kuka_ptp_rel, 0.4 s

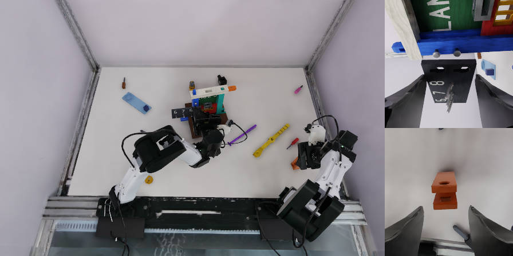R joints -42 59 37 -48 -23 -47, 174 -406 94, 50 8 -87, 17 -99 1, 55. L joints -60 126 58 64 -69 90, 361 27 144, 98 18 -2, -3 4 -100, 60. Camera -185 27 990, 49 1 -87, 1 -100 -1

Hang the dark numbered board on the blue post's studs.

R: GRIP(55.4)
L: PTP_REL {A1 -0.04, A2 0.21, A3 -0.10, A4 0.59, A5 0.00, A6 0.37}
L: GRIP(18.2)
